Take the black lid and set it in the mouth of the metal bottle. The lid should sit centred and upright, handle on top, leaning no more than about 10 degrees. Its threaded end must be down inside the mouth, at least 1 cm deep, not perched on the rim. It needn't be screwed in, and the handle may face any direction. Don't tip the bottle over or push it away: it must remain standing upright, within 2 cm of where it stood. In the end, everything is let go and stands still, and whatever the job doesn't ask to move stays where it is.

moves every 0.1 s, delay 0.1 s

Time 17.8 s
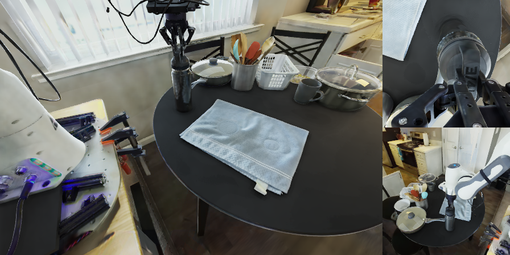C544 R492557415501600504402500521020e430426334

R499502499
R499502499
R499502498
R499502498
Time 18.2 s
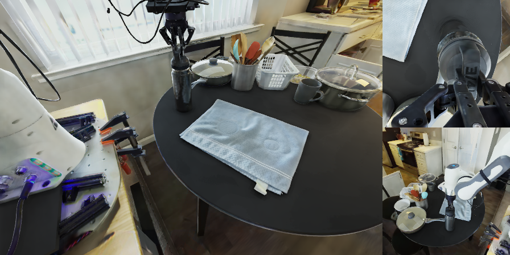C544 R491557415501600502402501521020e430426335

R499502498
R499502498
R499502498
R499502498
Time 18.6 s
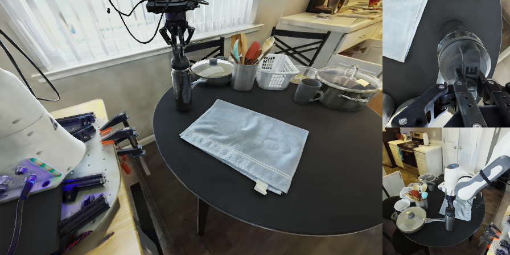C544 R491557415501600502402501521020e430426335

R499501498
hold
hold
hold
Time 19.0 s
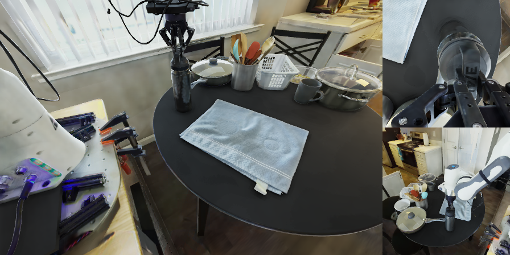C544 R491557415501600502402500521020e431426335

R500498499500500500540
R500498499500500500540
R500497499500500500540
R501496500500500500540
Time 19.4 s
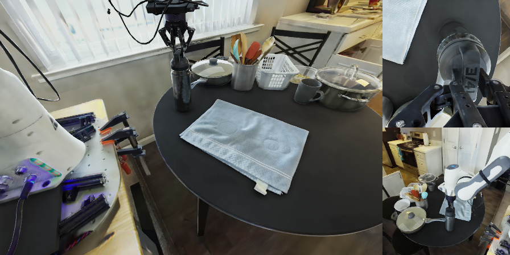C544 R491558414500600501402500521033e431426335

R501485501500500499540
R501473501500500499540
R501453501501500499535
R500438501501500499526
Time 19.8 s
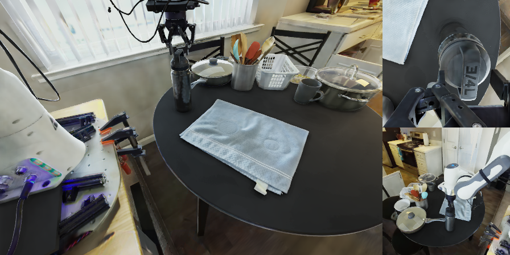C544 R491555414500600500402500522067e429426334

R498435501502500500518
R496439500502499500509
R495458500
R496476500
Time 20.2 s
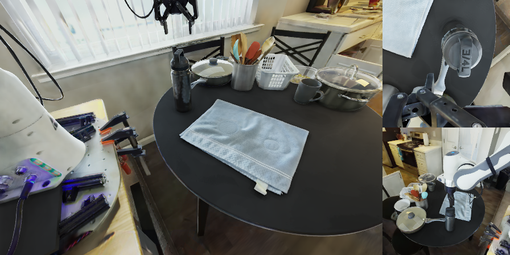C544 R492539414502600500403502522089e422423330

R496490501
R497497502
R497498503
R497498503
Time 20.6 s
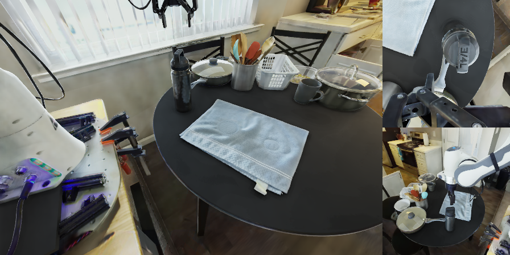C544 R492535414502600500402502522089e419423329

R498498502
R499498501
hold
R501498500
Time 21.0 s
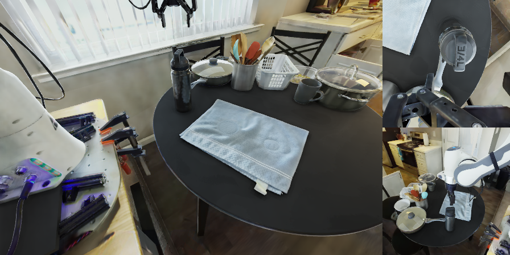C544 R491535415501600502402500521089e419423329

R501498500
R501498499
hold
hold
hold
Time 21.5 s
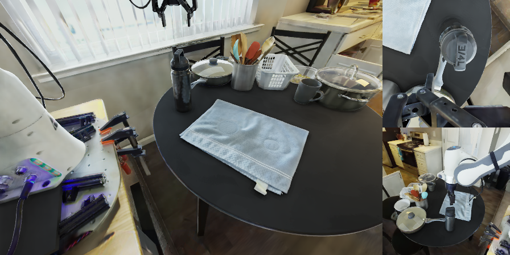C544 R491535415501600502402501521089e419423328

hold
hold
hold
hold
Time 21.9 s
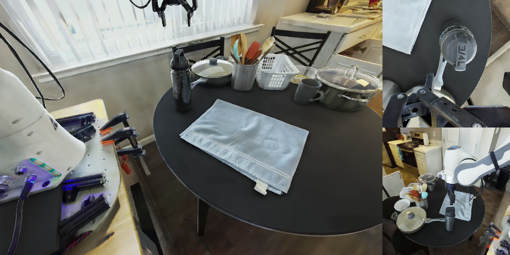C544 R491534414501600502402501521089e419423328

hold
hold
hold
hold
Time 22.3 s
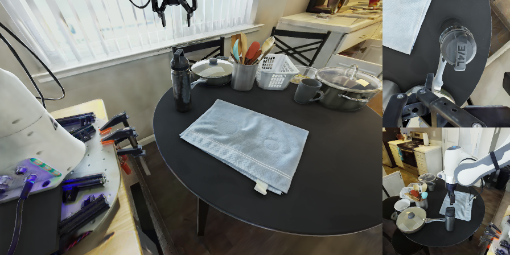C544 R491534414501600502402501521089e419423328

hold
hold
hold
hold
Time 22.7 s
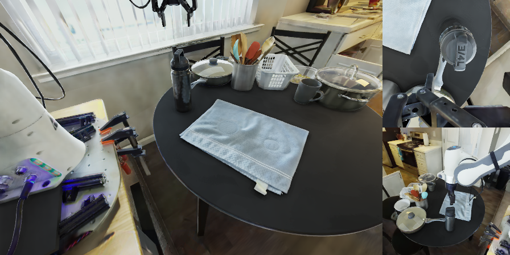C544 R491534414501600502402501521089e419423328

done
